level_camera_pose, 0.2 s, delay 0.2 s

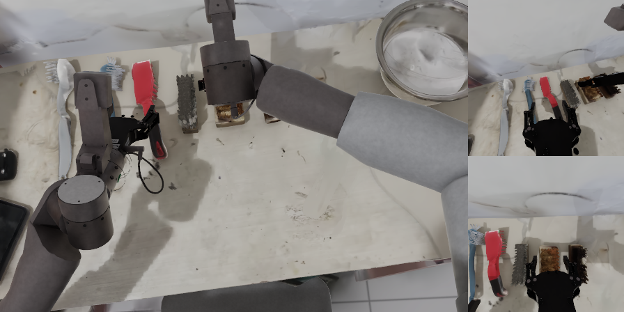R -34 796 402, -5 91 40, 99 1 10, 69. L -205 748 327, 7 58 81, 100 -1 -7, 69. Camera 850, -3 95 31, 100 3 0
R491699351495591540599501510069 L449687332507558581600499493069

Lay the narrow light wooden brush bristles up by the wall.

R491685349487590541597503525070 L449687332507558581600499493070
